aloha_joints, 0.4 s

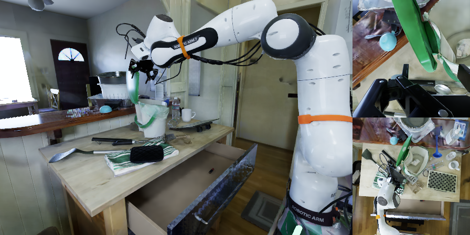R joints 14 10 -5 -91 -20 143 -120, 772 93 363, 70 -10 -71, -49 -79 -37, 72. Camera -3 635 403, 66 -71 -26, -73 -68 0
[0.248, 0.173, -0.091, -1.590, -0.354, 2.499, -2.087, 0.82]

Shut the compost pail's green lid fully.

[0.197, 0.194, -0.121, -1.612, -0.272, 2.614, -1.962, 0.82]
